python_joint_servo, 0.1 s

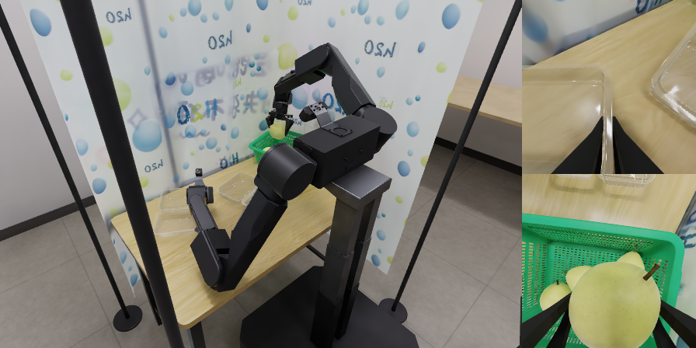R joints 65 160 -22 -65 -36 56 -36, 502 -242 177, -15 30 -94, 92 39 -3, 78. L joints 10 -30 -7 100 37 -21 -60, 450 231 48, 60 -40 -69, -56 -83 -1, 10. Camera -484 703 864, 63 -53 -56, -65 -76 0
right.servo_j([1.142, 2.801, -0.382, -1.133, -0.621, 0.985, -0.637])
right.gripper.move(0.078)
left.servo_j([0.177, -0.519, -0.125, 1.743, 0.652, -0.372, -1.046])
left.gripper.move(0.010)

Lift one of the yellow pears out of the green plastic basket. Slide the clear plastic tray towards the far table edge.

right.servo_j([1.124, 2.806, -0.418, -1.161, -0.643, 0.997, -0.683])
right.gripper.move(0.071)
left.servo_j([0.230, -0.508, -0.144, 1.671, 0.644, -0.376, -1.048])
left.gripper.move(0.003)
